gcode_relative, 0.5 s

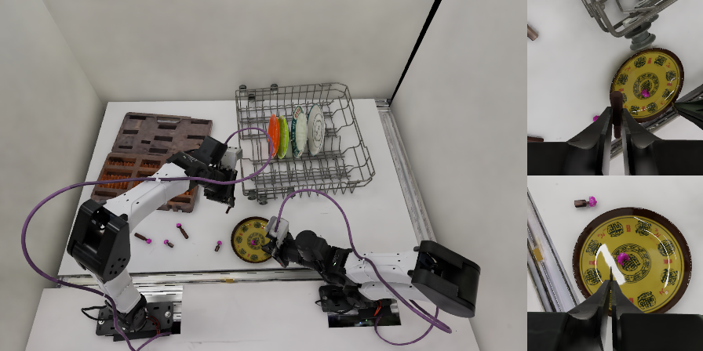R 153 -64 62, 49 77 -40, 85 -53 0, 2. L 280 29 126, 18 -44 -88, -44 -83 33, 11. Camera -166 -9 984, 52 -7 -85, -10 -99 2

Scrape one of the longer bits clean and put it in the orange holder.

T1 G91 G1 X10.3 Y-7.0 Z7.7 A1.1 B-0.9 C-2.9 S0.0
T2 G91 G1 X76.0 Y126.1 Z-1.1 A7.1 B-5.8 C7.6 S0.0
